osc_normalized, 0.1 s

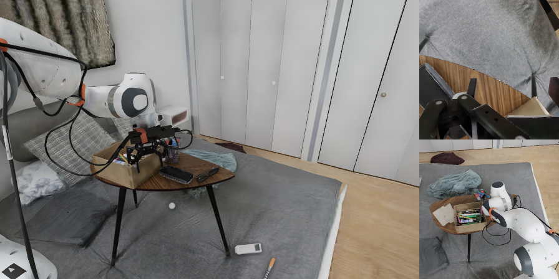R 490 37 119, -5 -7 -100, -77 64 -1, 82. Camera -84 -475 567, 83 38 -41, 42 -91 -1

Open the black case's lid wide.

[0.055, -0.011, 0.005, 0.005, -0.002, 0.063, -0.86]
